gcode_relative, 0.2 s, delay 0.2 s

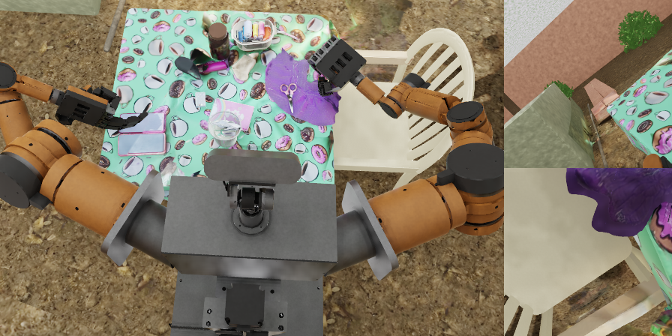R 623 -216 43, 25 5 -97, -94 -22 -25, 22, tips -95 -81 142, -85 -99 143, -61 -116 141, -37 -90 42, -19 -109 35. L 431 509 146, 94 0 -35, 1 -100 3, 151, tips -94 46 167, -183 207 115, -160 232 111, -37 91 42, -19 109 34. Camera -300 -7 1375, 37 1 -93, 6 -100 1

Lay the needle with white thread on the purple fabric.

T1 G91 G1 X-9.9 Y-4.2 Z0.4 A-1.3 B1.7 C-10.8 S26.4
T1 M100 (thumb) -0.9 0.1 0.2
T1 M100 (index) -3.9 -5.7 2.6
T1 M100 (middle) -3.8 -5.9 2.4
